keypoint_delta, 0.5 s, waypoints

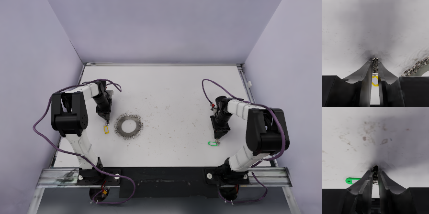R 306 838 321, 0 100 -7, 100 0 3, 7. L -315 835 434, 0 100 1, 100 0 2, 7. Camera 851, 0 86 52, 100 0 0

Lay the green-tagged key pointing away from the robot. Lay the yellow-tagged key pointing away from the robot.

R502497512507500515493500514 L500500499495500493509500494
